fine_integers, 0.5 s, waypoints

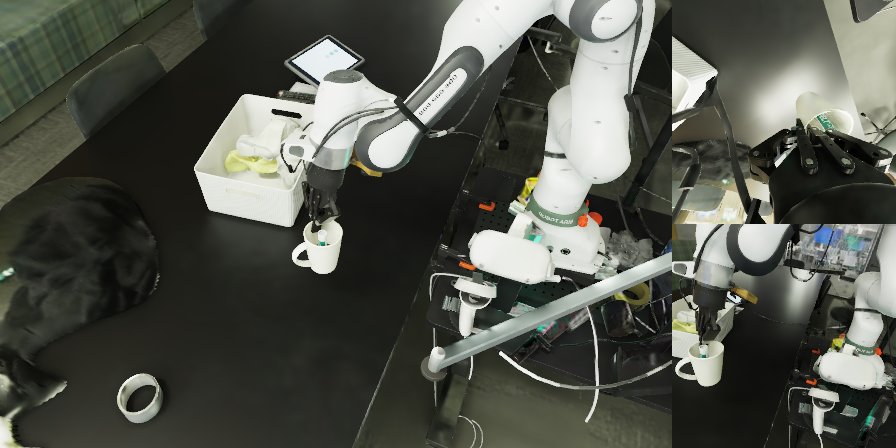R 456 356 276, 7 25 -97, -83 55 9, 6. Camera 77 1009 1126, 30 -60 -75, -89 -45 0
45571,35590,27639,-13859,26033,2872,644

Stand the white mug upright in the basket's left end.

62827,23600,29288,-8458,28056,2260,0
